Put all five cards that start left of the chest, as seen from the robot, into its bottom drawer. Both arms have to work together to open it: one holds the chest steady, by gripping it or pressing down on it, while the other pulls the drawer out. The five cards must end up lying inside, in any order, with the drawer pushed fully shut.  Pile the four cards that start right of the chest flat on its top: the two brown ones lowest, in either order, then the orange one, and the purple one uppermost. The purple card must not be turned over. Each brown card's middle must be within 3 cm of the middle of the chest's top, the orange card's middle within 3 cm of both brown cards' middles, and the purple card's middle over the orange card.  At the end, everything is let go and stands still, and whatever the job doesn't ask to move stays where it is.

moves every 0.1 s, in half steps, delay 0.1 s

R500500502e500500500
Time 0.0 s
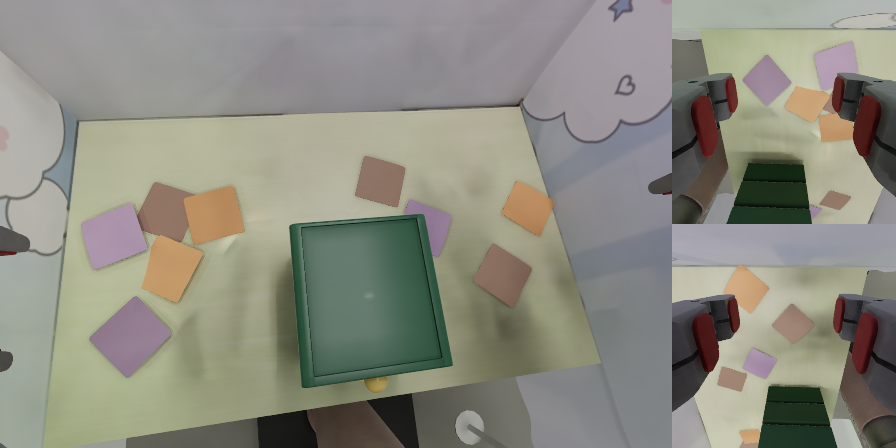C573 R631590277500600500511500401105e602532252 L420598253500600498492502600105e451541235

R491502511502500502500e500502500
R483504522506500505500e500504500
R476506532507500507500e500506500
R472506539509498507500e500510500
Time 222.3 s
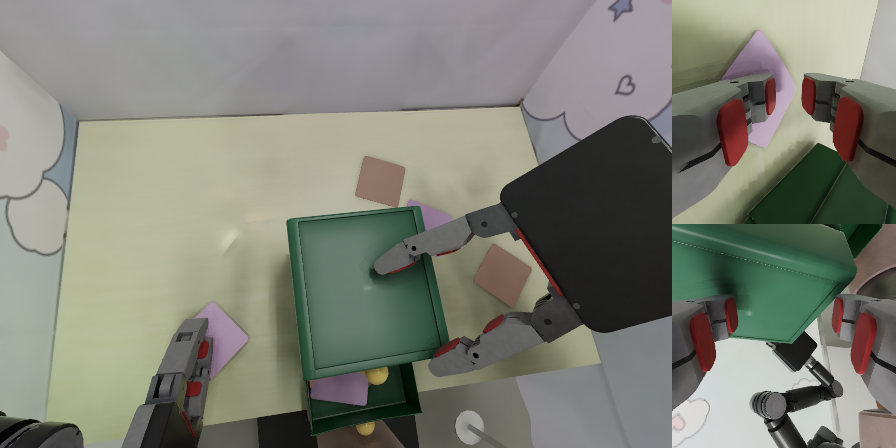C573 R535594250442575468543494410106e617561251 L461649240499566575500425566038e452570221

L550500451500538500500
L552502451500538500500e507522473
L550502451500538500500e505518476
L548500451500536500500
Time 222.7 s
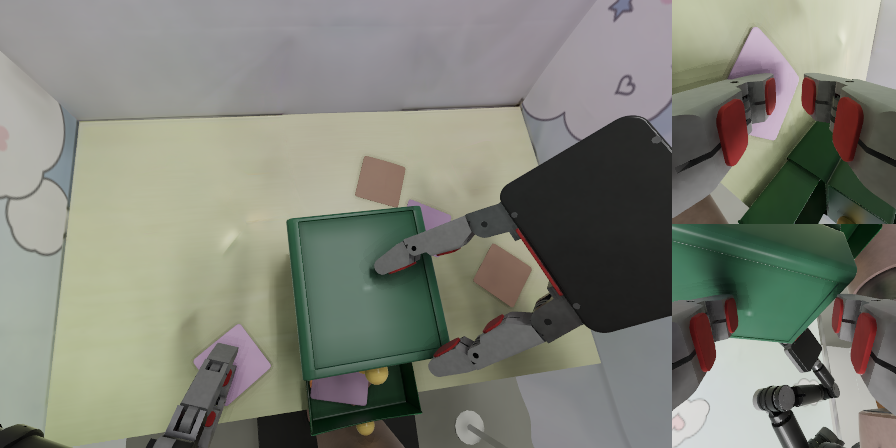C573 R535594250442575468543494410106e617561251 L472649229521566572519425564038e456574215

L550500451500536500500
L547500455498534500500
L545500459498532500500
L533498471500524500500e498500500
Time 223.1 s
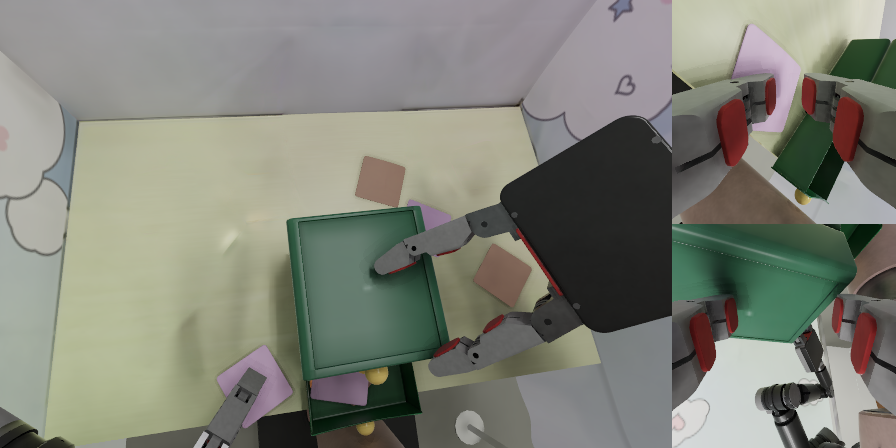C573 R535594250442575468543494410106e617561251 L483649220539566564535425557038e459575211

L522498480500516500500e487502505
L507500491500506500500
hold
hold
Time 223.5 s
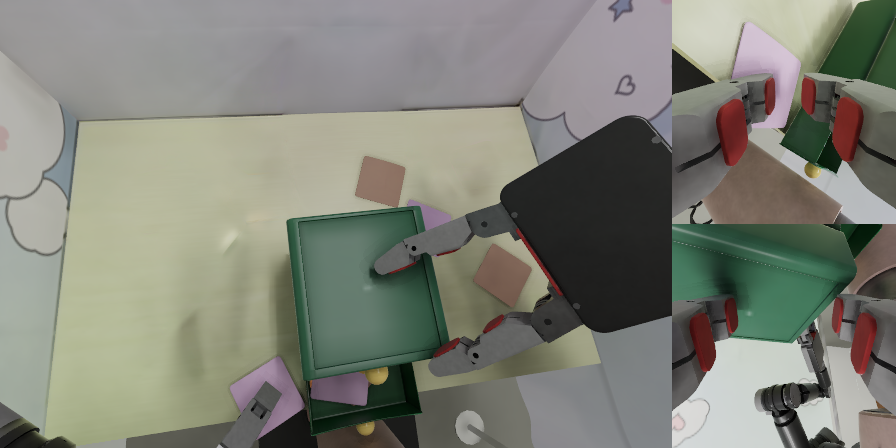C573 R535594250442575468543494410106e617561251 L488649215546566559540425553038e459575211

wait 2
L498502496
L499506490
L502504484
L502500482
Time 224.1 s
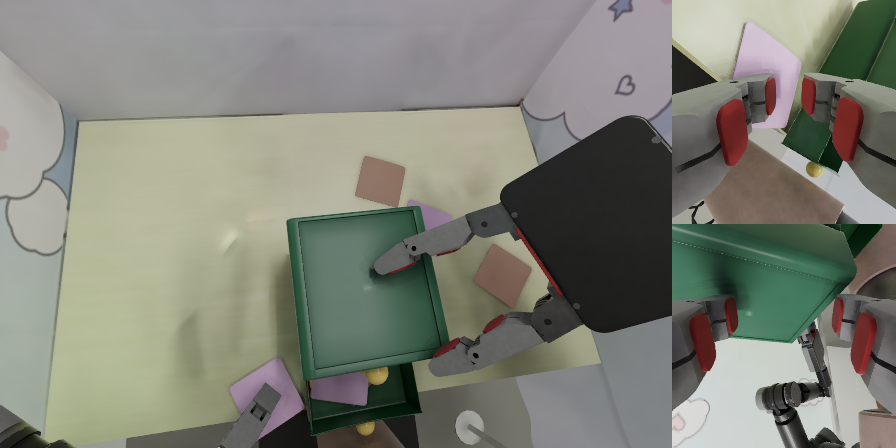C573 R535594250442575468543494410106e617561251 L488649214546566560540425552038e458576210

L502500484e485512494
L502502486e482512496
L499498494
L498494498
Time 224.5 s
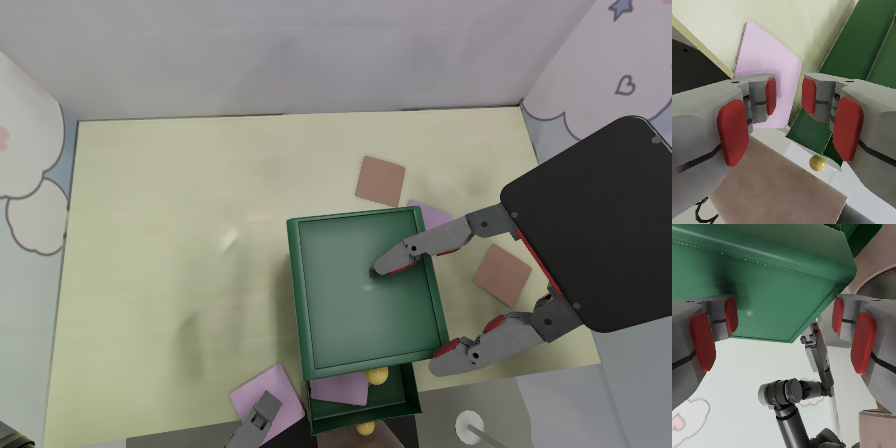C573 R535594250442575468543494410106e617561251 L488649212546566560540425552038e456579208

L498484500
L500474500
L502480496507492495500
L503486490515482490500
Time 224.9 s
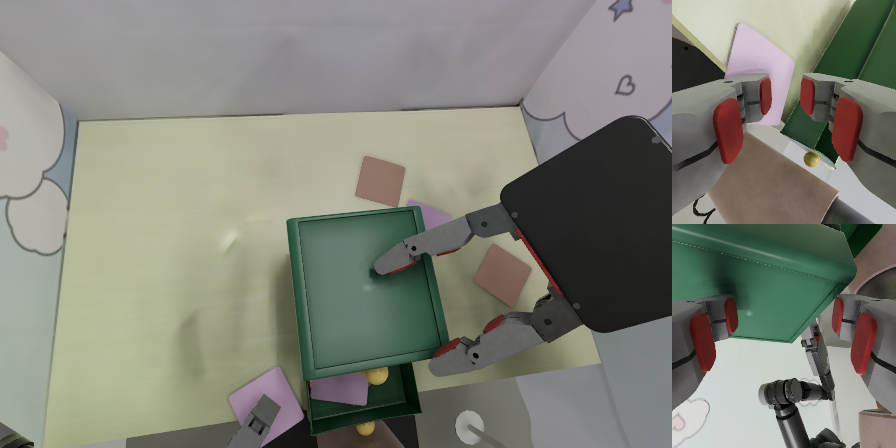C573 R535594250442575468543494410106e617561251 L488646211545565561538424553041e456580206

L513490469518484486500e483552412
L525492454520488486500e490544402
L528494445519492488505
L529494435517496490505
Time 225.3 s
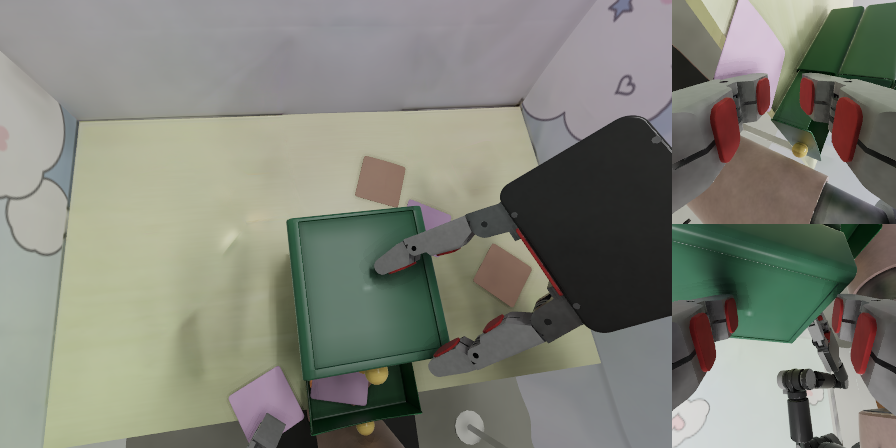C573 R535594250442575468543494410106e617561251 L492643205544551574526414544040e454589189

L518508442513496491500
L510522449509494491500
L498534464505492490508
L490542477505492490500
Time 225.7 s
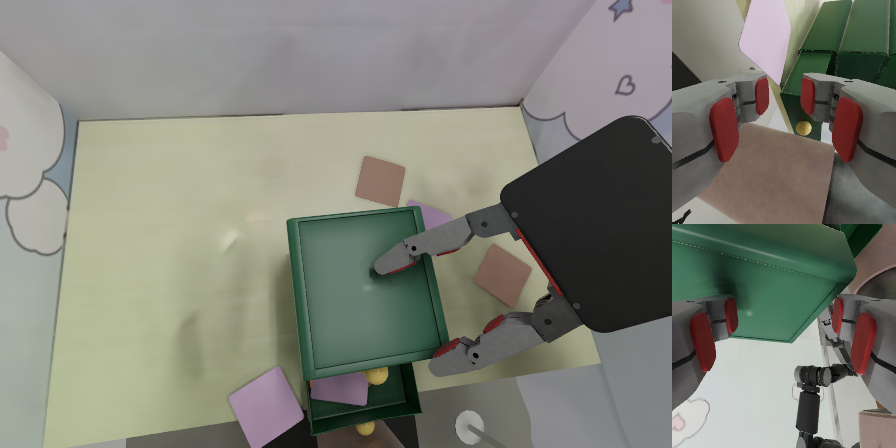C573 R535594250442575468543494410106e617561251 L495646194544541580518409536041e453592170

L487534491507494495500
L484526498508494499500
L486516500510496501507
L492506501508498501500
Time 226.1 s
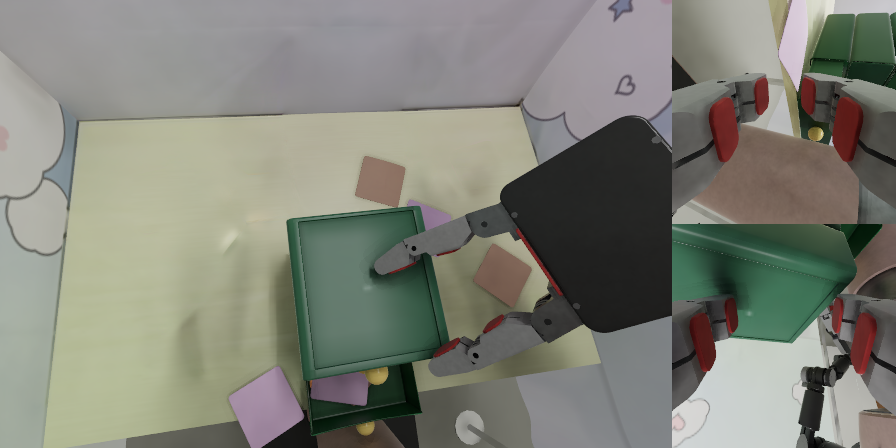C573 R535594250442575468543494410106e617561251 L492653193541534585514406532040e449592160

L496502500
L498500498500500500505
L500500500500500500506
hold
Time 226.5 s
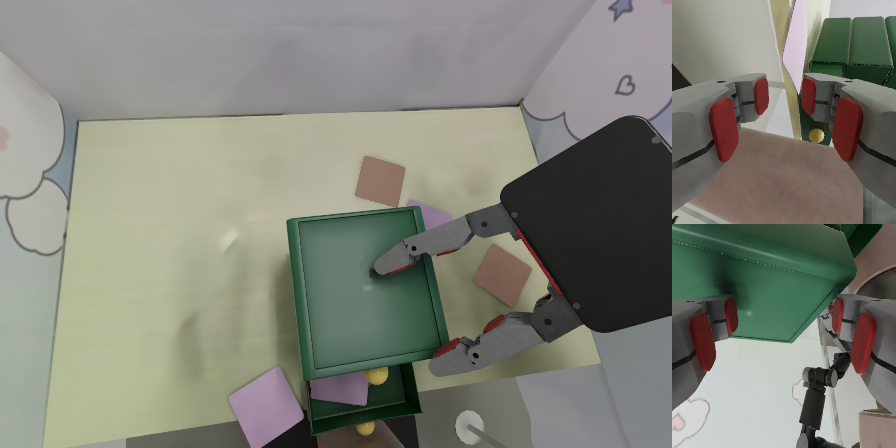C573 R535594250442575468543494410106e617561251 L491654192540533586514405530039e448592157

hold
L500500500500500500508
hold
hold
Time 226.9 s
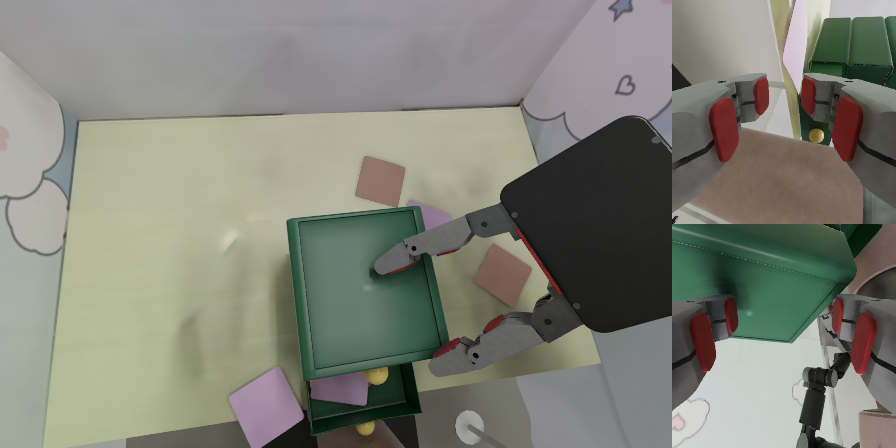C573 R535594250442575468543494410106e617561251 L491654193540532586514405530038e448592157

hold
L500500500500500500507
hold
hold
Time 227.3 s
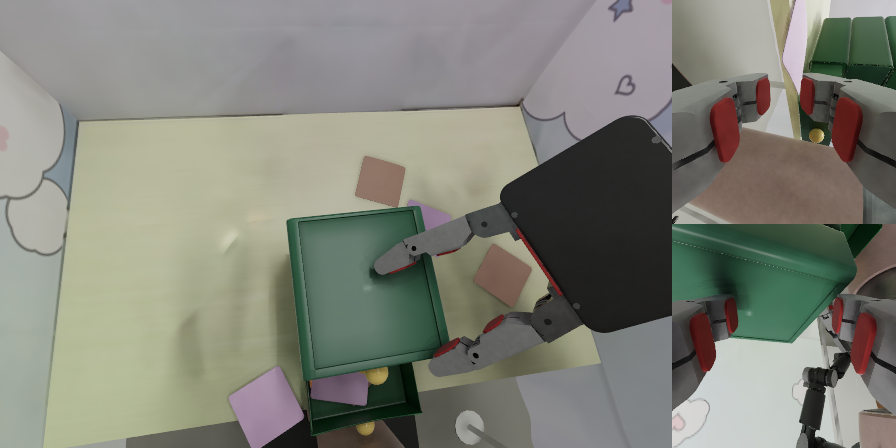C573 R535594250442575468543494410106e617561251 L491654193540532586514405530036e448592157

L500500500500500500506
hold
hold
hold
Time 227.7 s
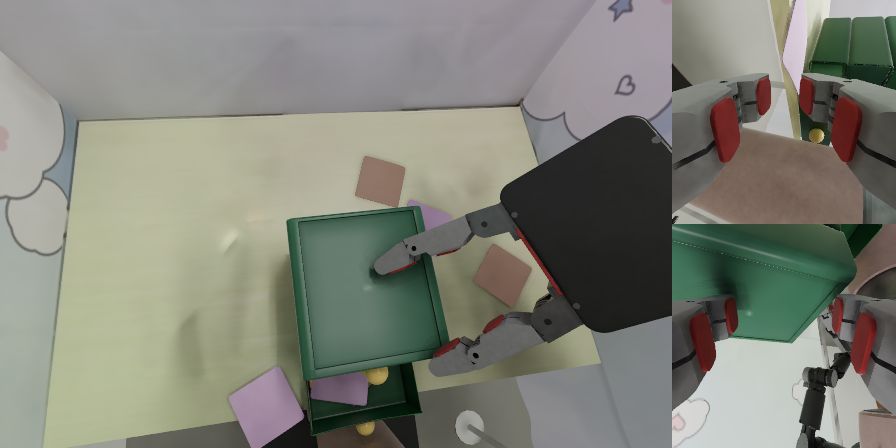C573 R535594250442575468543494410106e617561251 L491654193540532586514405530034e448592157

L500500500500500500508
hold
hold
hold
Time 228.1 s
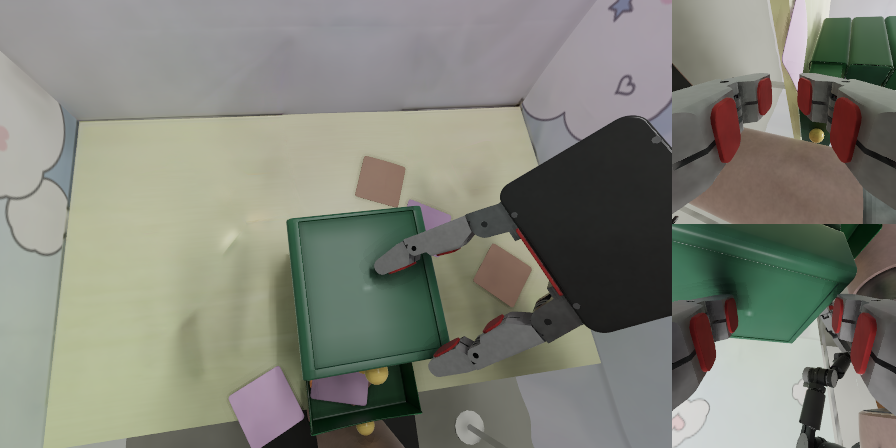C573 R535594250442575468543494410106e617561251 L491654193540532586514405530034e448592157

L500500500500500500507
hold
hold
L500500500500500500505
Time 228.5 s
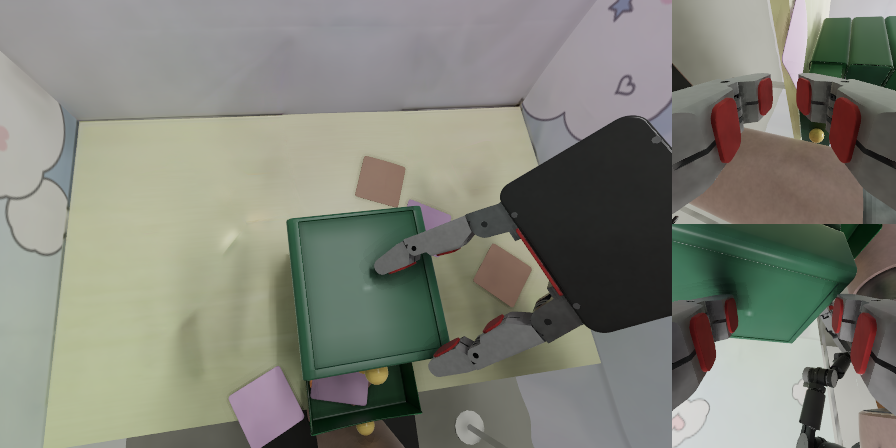C573 R535594250442575468543494410106e617561251 L491654193540532586514405530035e448592157

L500500500500500500506
hold
hold
L500500500500500500508
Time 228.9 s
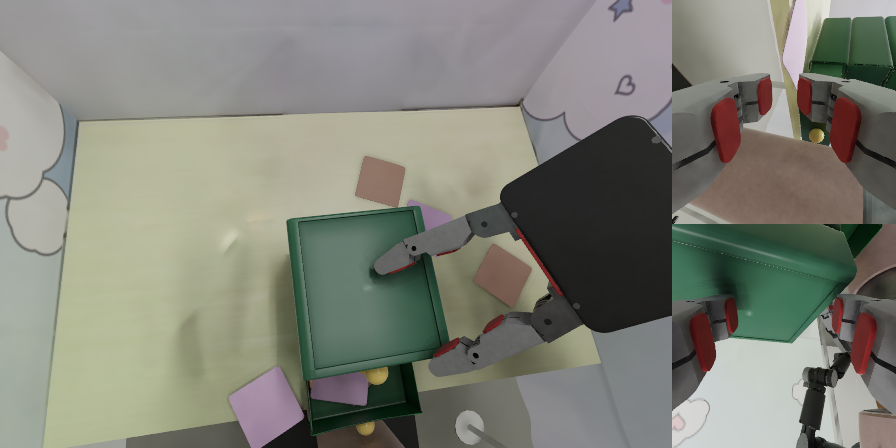C573 R535594250442575468543494410106e617561251 L491654193540532586514405530037e448592157

hold
hold
hold
L500500500500500500507
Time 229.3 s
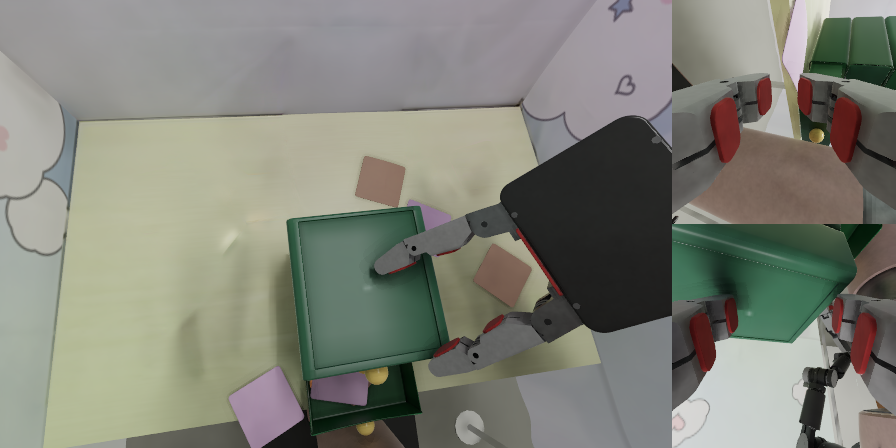C573 R535594250442575468543494410106e617561251 L491654193540532586514405530038e448592157

hold
hold
L500500500500500500506
hold
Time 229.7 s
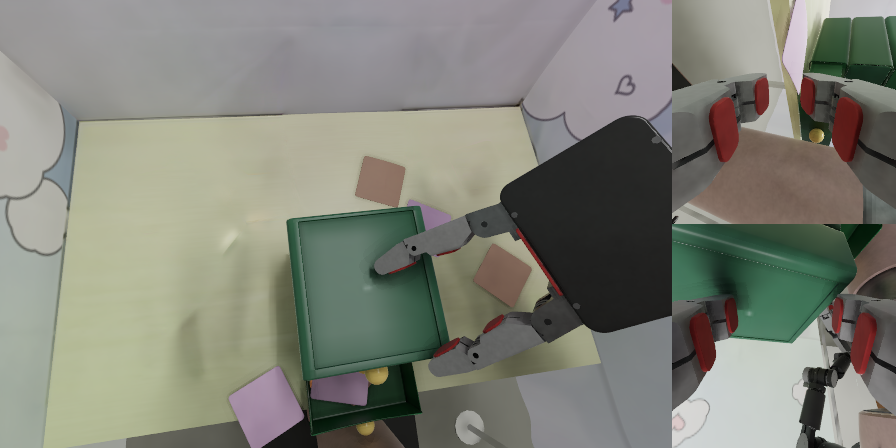C573 R535594250442575468543494410106e617561251 L491654193540532586514405530041e448592157

hold
hold
L500500500500500500508
hold
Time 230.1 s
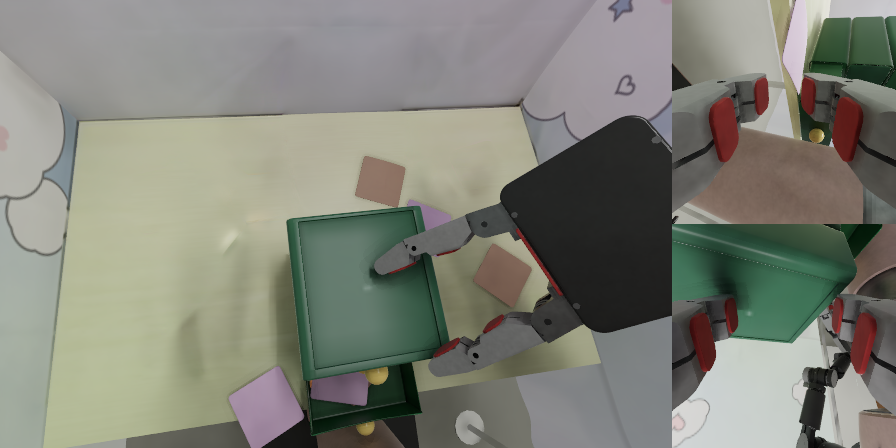C573 R535594250442575468543494410106e617561251 L491654193540532586514405530041e448592157

hold
L500500500500500500505
L500500500500500500507
hold
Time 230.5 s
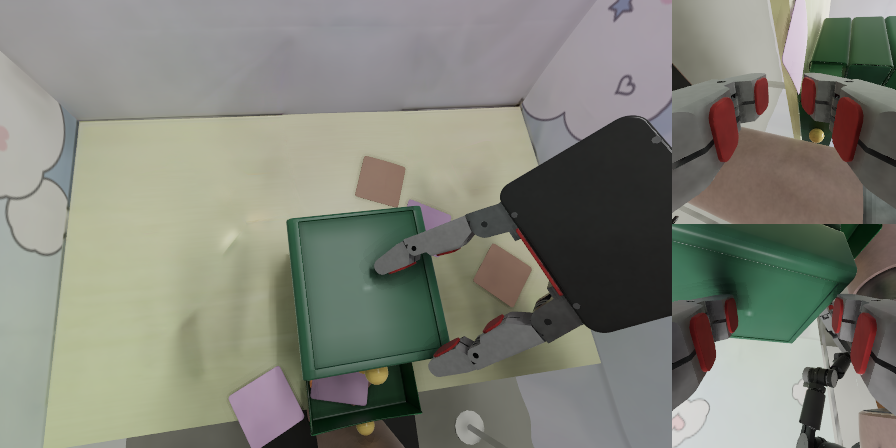C573 R535594250442575468543494410106e617561251 L491654193540532586514405530040e448592157

hold
L500500500500500500507
hold
hold
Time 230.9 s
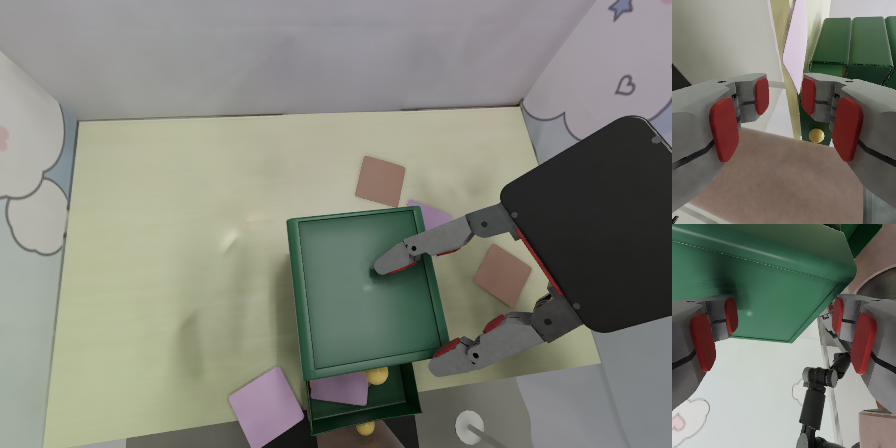C573 R535594250442575468543494410106e617561251 L491654193540532586514405530038e448592157

hold
L500500500500500500507
hold
hold
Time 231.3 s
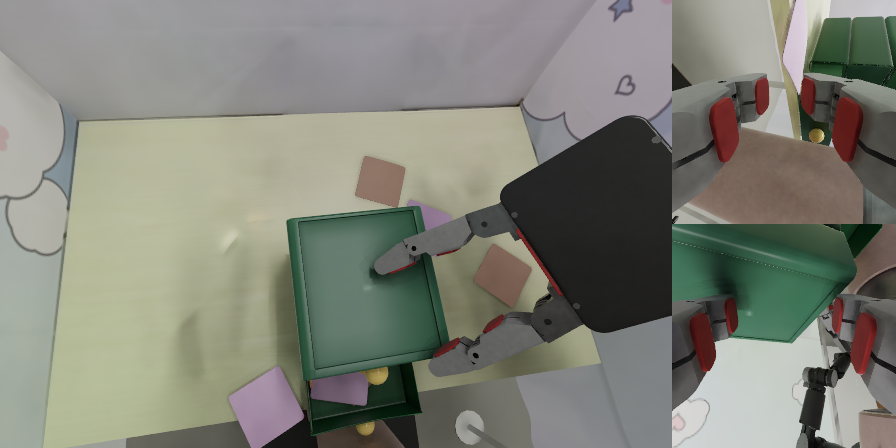C573 R535594250442575468543494410106e617561251 L491654193540533586514405530037e448592157

hold
L500500500500500500507
hold
hold
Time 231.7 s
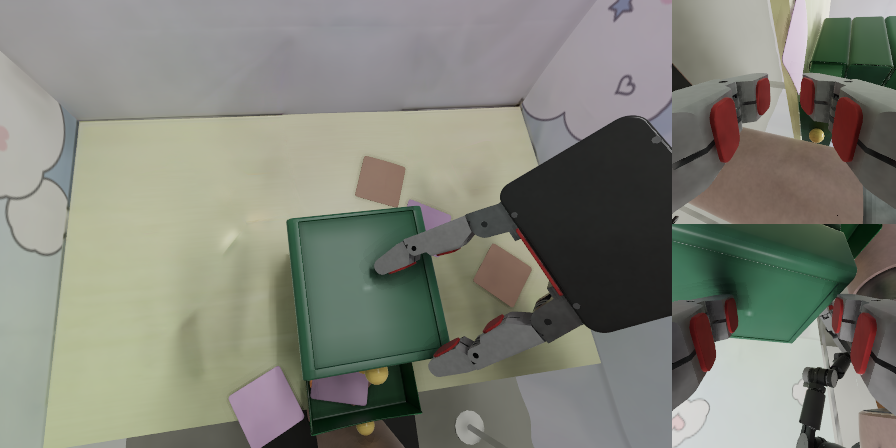C573 R535594250442575468543494410106e617561251 L491654193540533586514405530035e448592157

L500500500500500500506
L500500500500500500506
hold
hold
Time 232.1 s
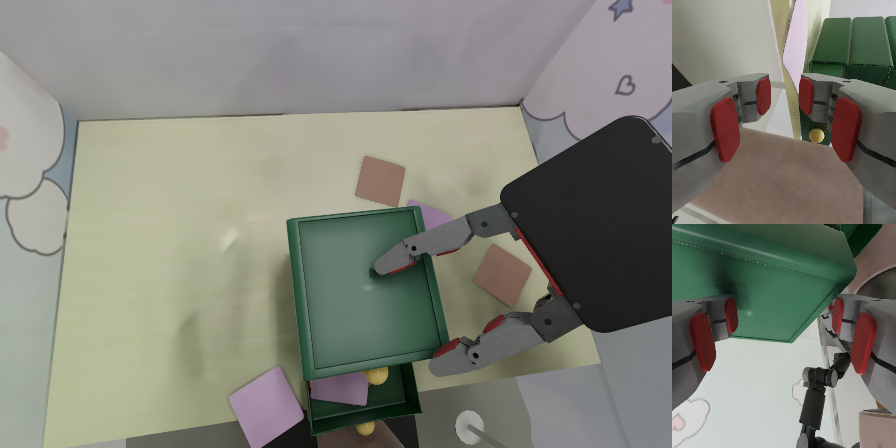C573 R535594250442575468543494410106e617561251 L491654193540532586514405530034e448592157

L500500500500500500508
hold
hold
hold
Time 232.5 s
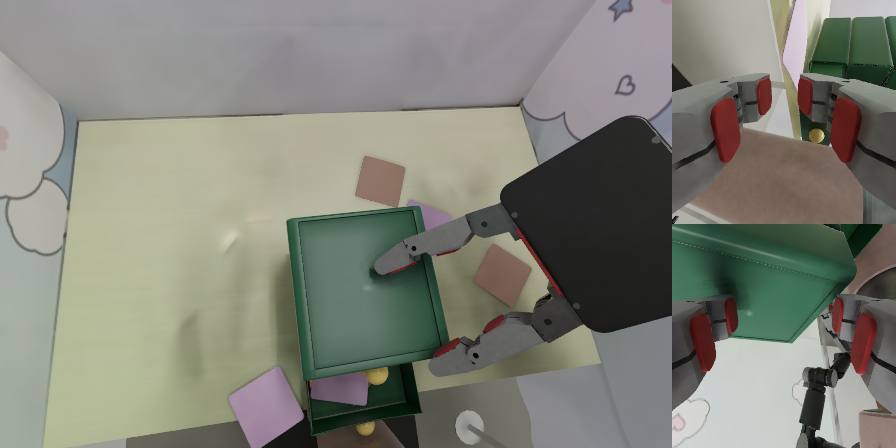C573 R535594250442575468543494410106e617561251 L491654193540532586514405530035e448592157

L500500500500500500506
hold
hold
L500500500500500500507
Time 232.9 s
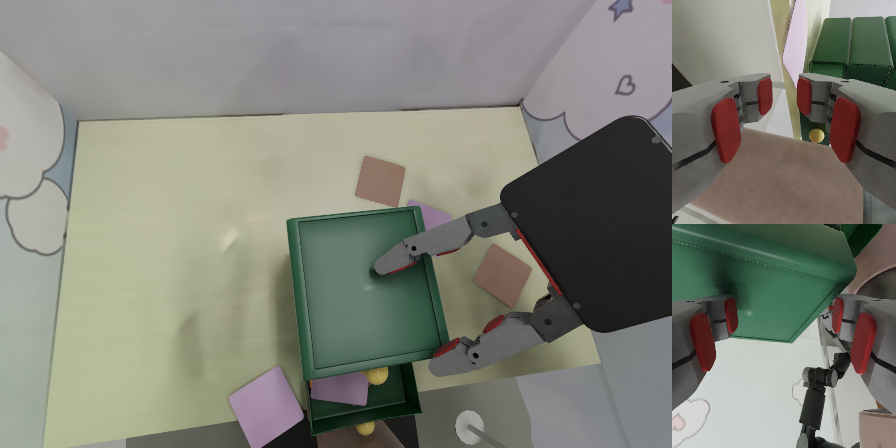C573 R535594250442575468543494410106e617561251 L491654193540532586514405530036e448592157

L500500500500500500505
hold
hold
L500500500500500500507
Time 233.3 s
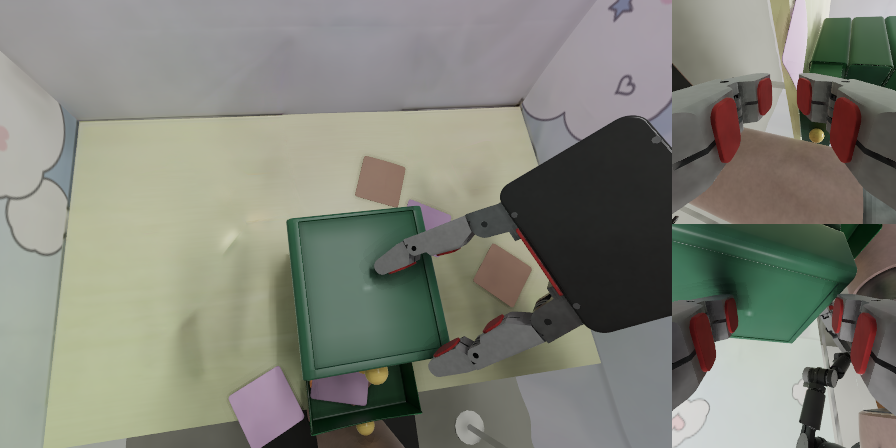C573 R535594250442575468543494410106e617561251 L491654193540532586514405530037e448592157

hold
hold
hold
L500500500500500500508
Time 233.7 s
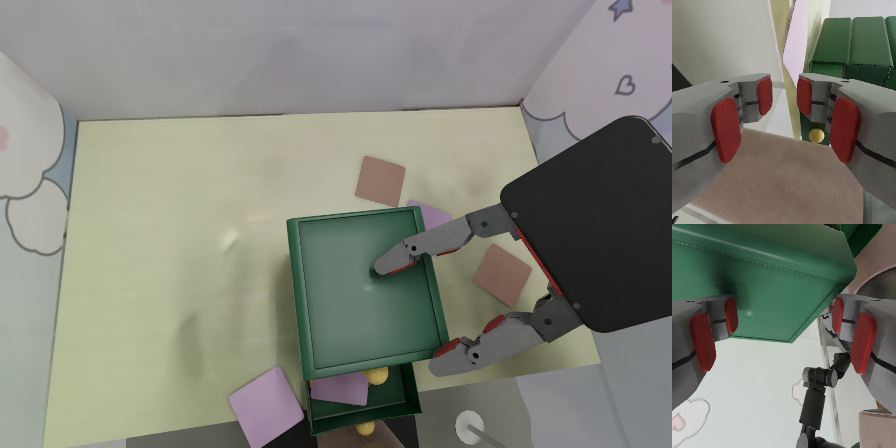C573 R535594250442575468543494410106e617561251 L491654193540532586514405530037e448592157

hold
hold
L500500500500500500505
L500500500500500500506
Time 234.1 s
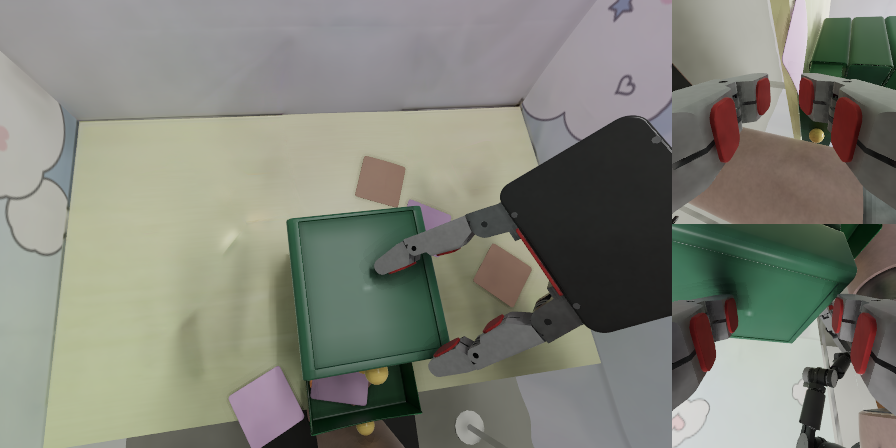C573 R535594250442575468543494410106e617561251 L491654193540532586514405530039e448592157

hold
hold
L500500500500500500507
L500500500500500500506
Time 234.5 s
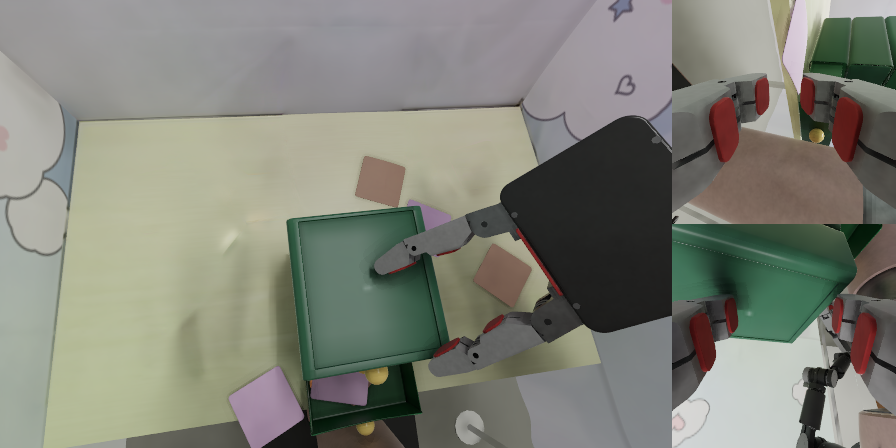C573 R535594250442575468543494410106e617561251 L491654193540533586514405530040e448592157

hold
hold
L500500500500500500507
hold
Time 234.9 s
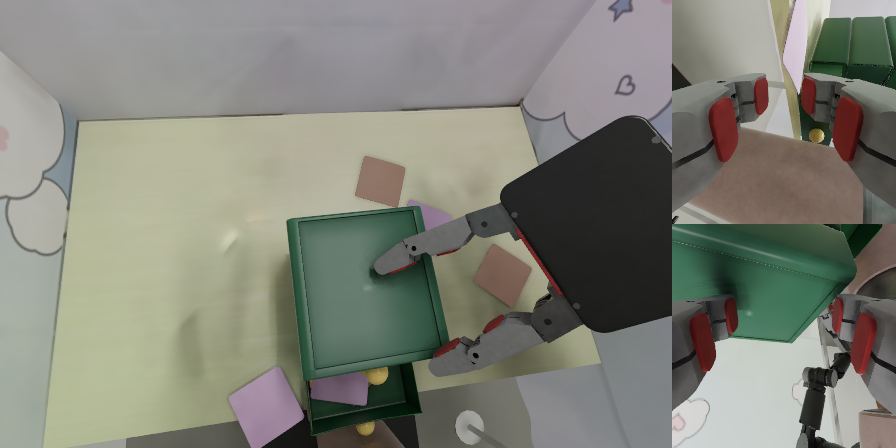C573 R535594250442575468543494410106e617561251 L491654193540533586514405530041e448592157

hold
hold
L501500512502500500507
L501500524506498499500
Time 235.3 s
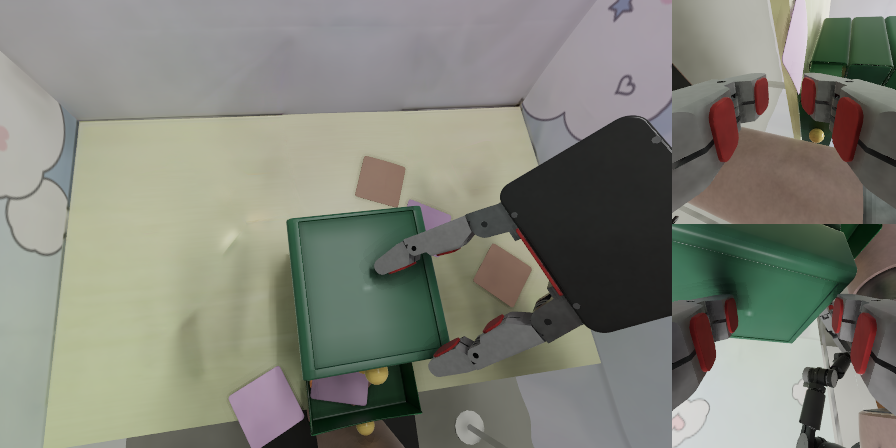C573 R535594250442575468543494410106e617561251 L491654193540532586514405529041e448592157

L500500536508498497500
L501498542511498495505
L500500534508498497507
L501500526506498497500
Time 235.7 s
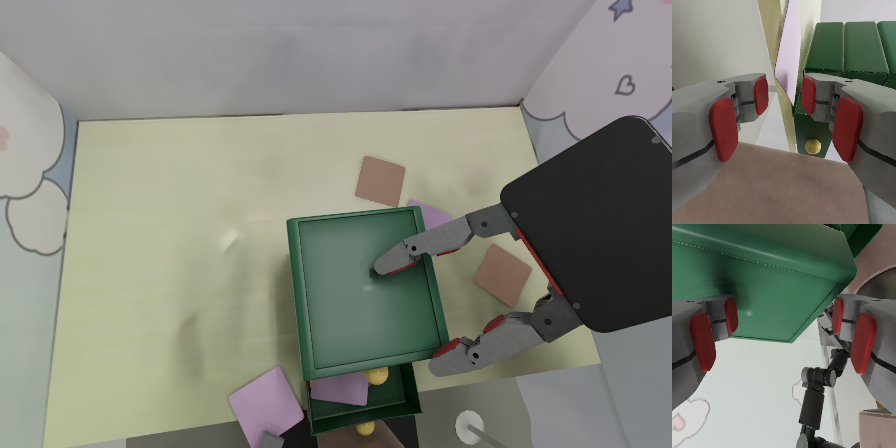C573 R535594250442575468543494410106e617561251 L491654200539526588511404524040e447593158

L500498514502500498483
L500496502500500500489
L500498502500500500495
L500498500500500500491
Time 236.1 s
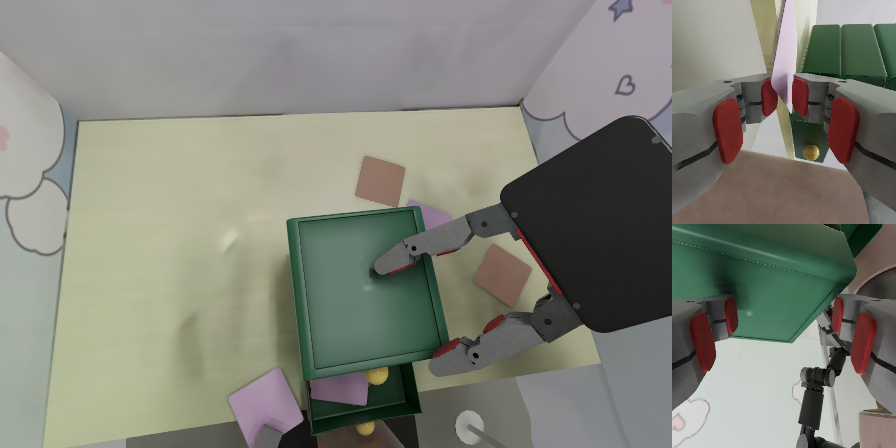C573 R535594250442575468543494410106e617561251 L491654202540525589511403522017e447593159

L500498500500500500505
hold
L500492502500500500505
L500482502500500500505
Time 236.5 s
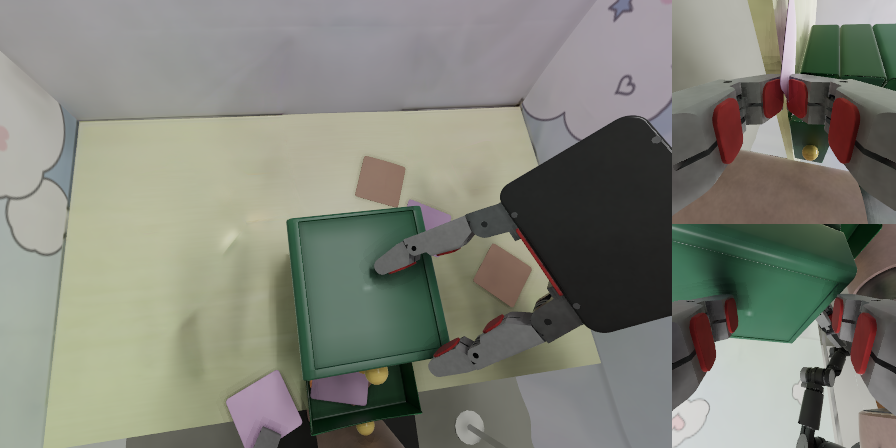C573 R535594250442575468543494410106e617561251 L491653203540524589511403522009e447593160

L497476506500496500500
L495474508498492500500
L497478506498492502500
L499484506498492502500
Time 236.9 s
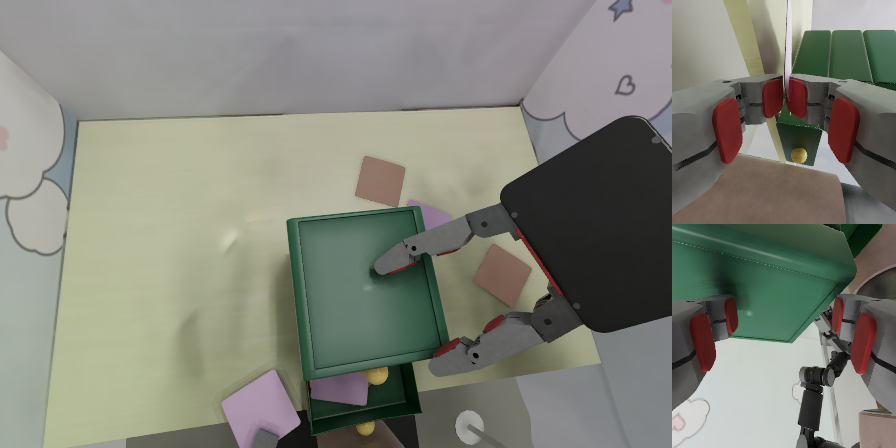C573 R535594250442575468543494410106e617561251 L491648204536525590510403523009e450593163

L500492504
hold
hold
hold
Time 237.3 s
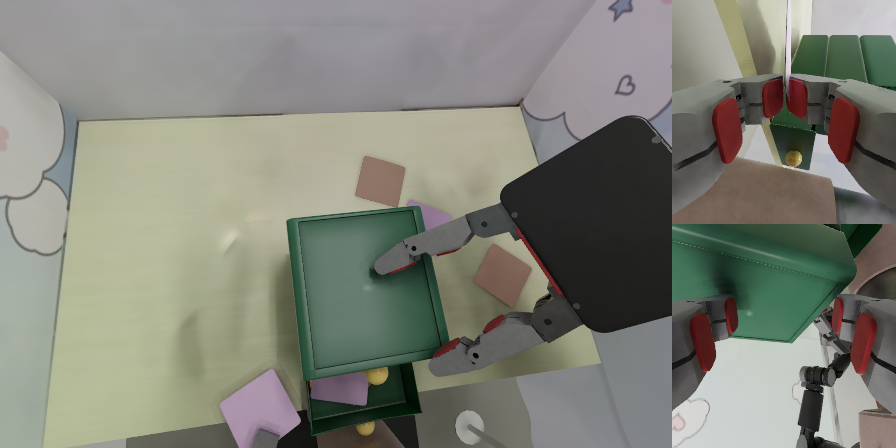C573 R535594250442575468543494410106e617561251 L491647204534526591509403524009e452593164

L496488500502500496500
L494476499503500492500
L495456491503502488500
L498436484504504484500
L542438486498516480500
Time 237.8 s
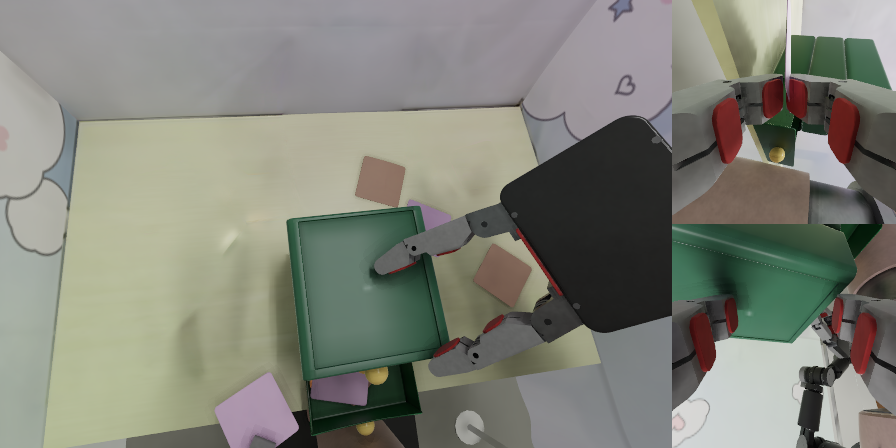C573 R535594250442575468543494410106e617561251 L490639203536521591503402521009e451593165

L585446491497526474500
L582460509492526481500
L568474521485524490500
L548484521482520498500
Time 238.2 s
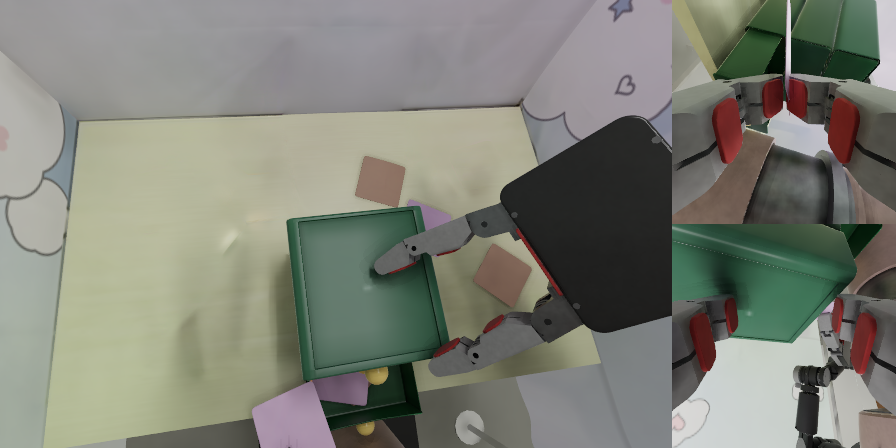C573 R535594250442575468543494410106e617561251 L504629203554520582492404528009e455591175

L532488518481518504500
L527490515479518506500
L523490515477518506500e505468583
L523488515475520507500e502458593
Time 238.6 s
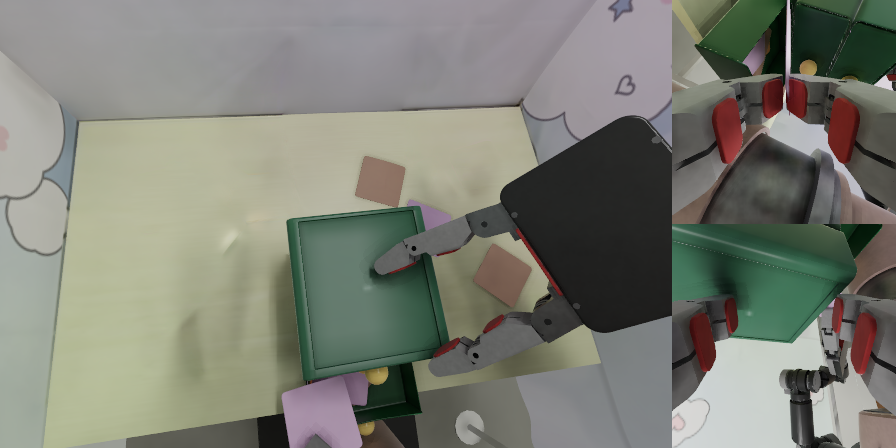C573 R535594250442575468543494410106e617561251 L512626206564533569499410543009e460585193

L520486516473522505500
L521484514476522501500
L519484514476522499500
L521486514476520495500e487398597
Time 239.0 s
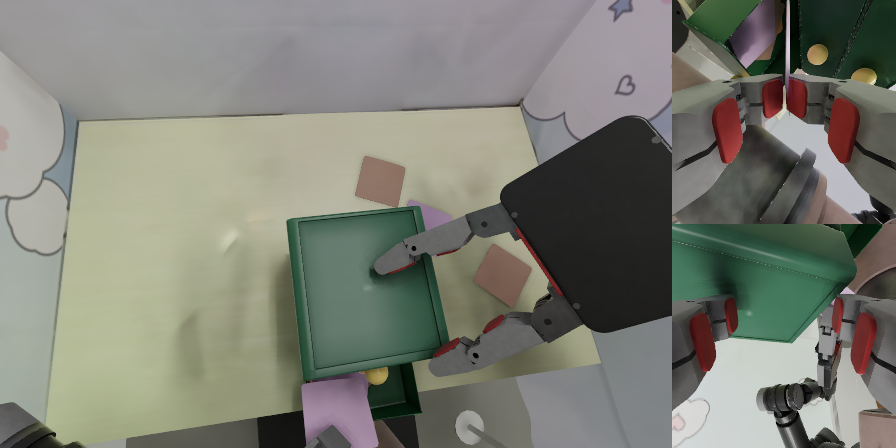C573 R535594250442575468543494410106e617561251 L517623208573547550510421560009e462572212

L520488516477516491500e478390588
L519504526477504493500
L521524530478494500500
L517530532481486504500
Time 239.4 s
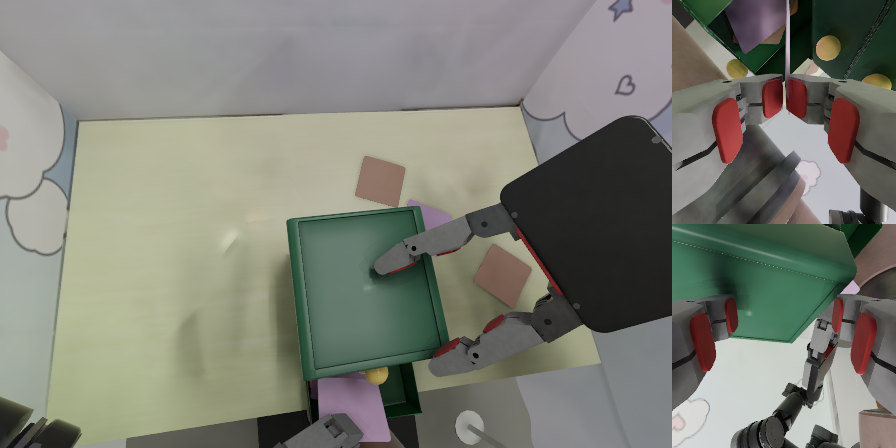C573 R535594250442575468543494410106e617561251 L521624211578552534512434574009e460551228

L508530533485480506500e469478523
L503528530485478504500e458502520
L496526534488476503500
L496518522492484501500
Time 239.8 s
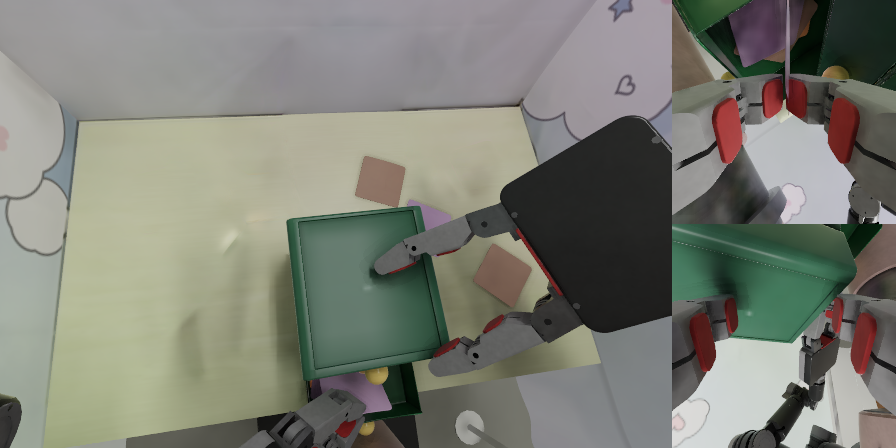C573 R535594250442575468543494410106e617561251 L523631217571559538503443582009e456545232

L499508510496490500500
L499504506e486512502
Le486504502
hold
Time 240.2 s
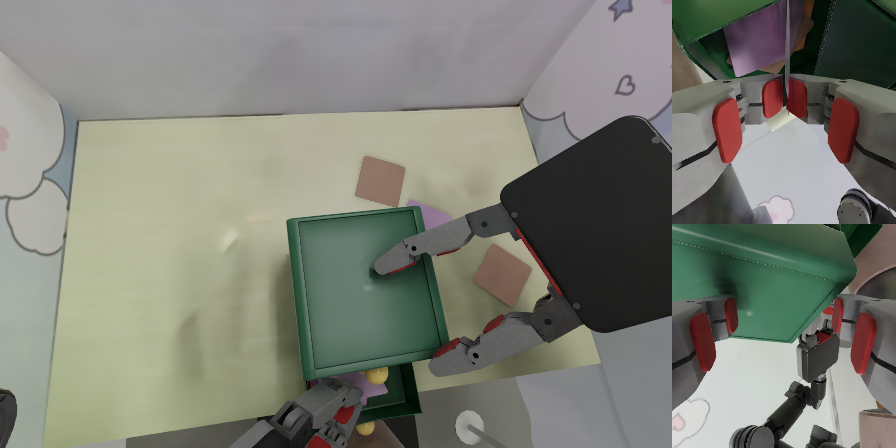C573 R535594250442575468543494410106e617561251 L522633220568560541497446584009e454547232

hold
hold
L500500500498500500516
L500500500500500500516
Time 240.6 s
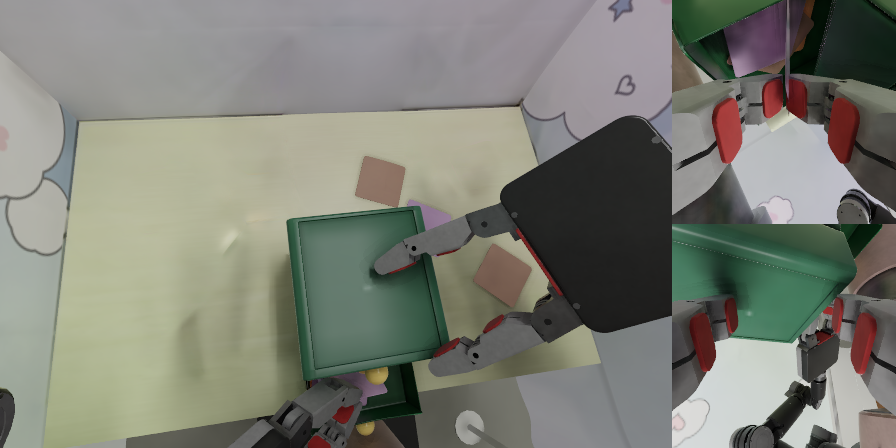C573 R535594250442575468543494410106e617561251 L522633220569560541497446584015e454547233

hold
hold
L490492495e477510504
L481484490500500498500e470520501
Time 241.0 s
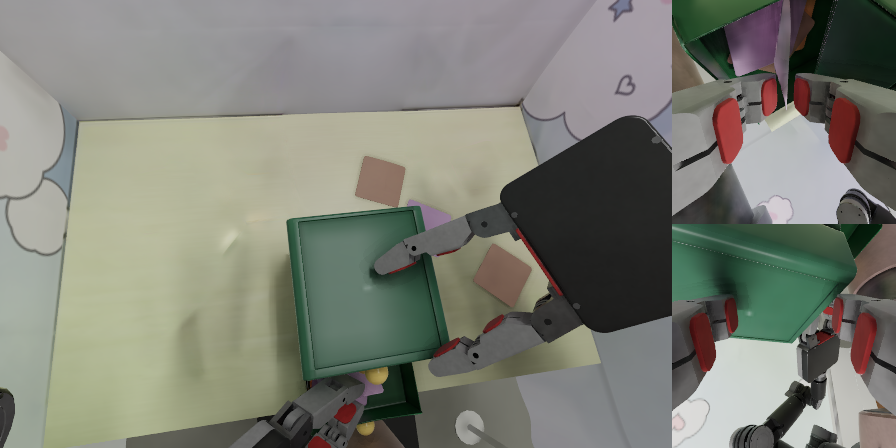C573 R535594250442575468543494410106e617561251 L522632220569560541497446584022e453548232

L471478485500500496500
L464472478502500496500
L468478480500500496500
L476484481
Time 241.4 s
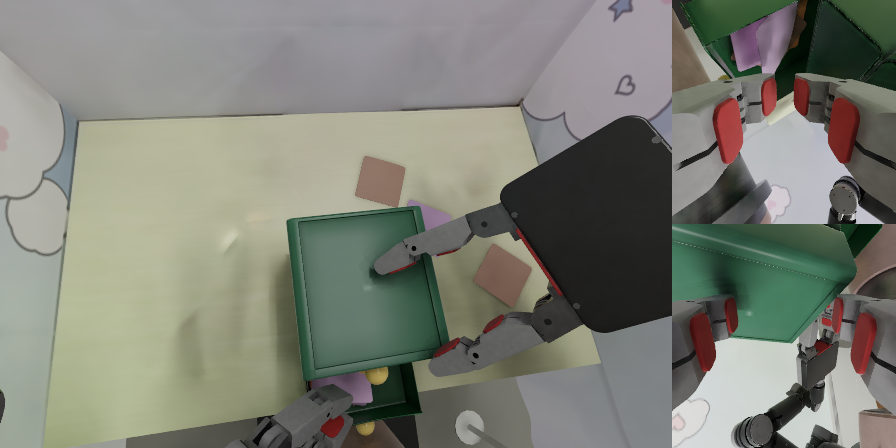C573 R535594250442575468543494410106e617561251 L517627217571557542495445583023e448553231

L487492493
L496500496e488506499
Le490506499
hold
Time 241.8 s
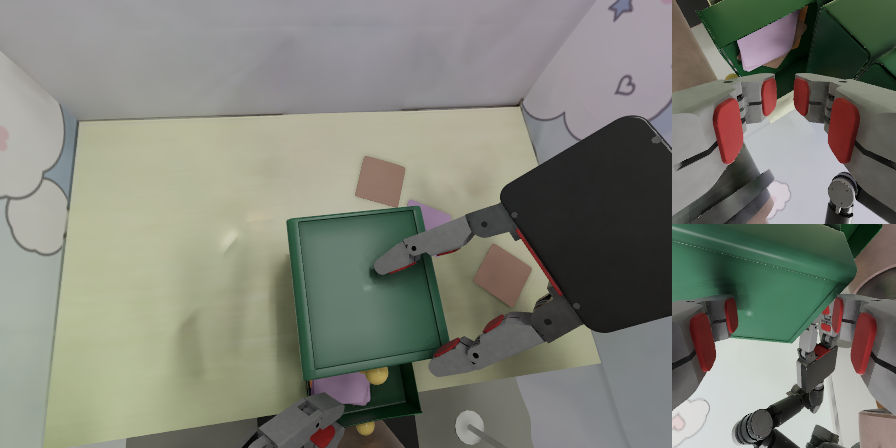C573 R535594250442575468543494410106e617561251 L514625215571557542495445583023e446556231

hold
hold
hold
hold
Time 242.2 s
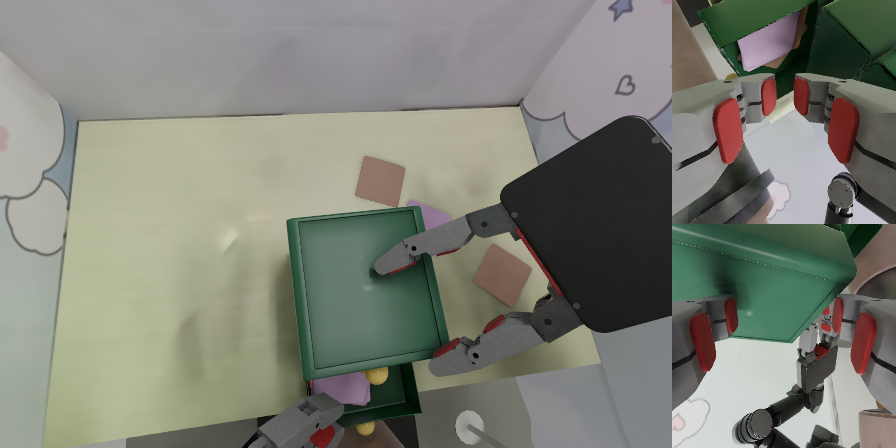C573 R535594250442575468543494410106e617561251 L514625215571557542495445583024e446556231

hold
hold
hold
hold
